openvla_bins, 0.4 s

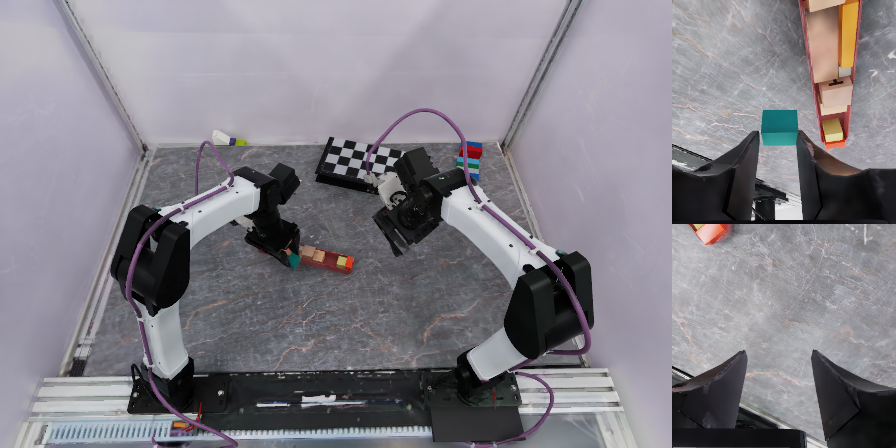R 152 40 890, -23 30 93, 75 -55 36, 58. L -110 77 947, 4 56 83, 49 -73 47, 29. Camera 906, 0 -57 -82

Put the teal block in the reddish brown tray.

151 129 122 136 135 151 177 160 122 137 127 120 112 56
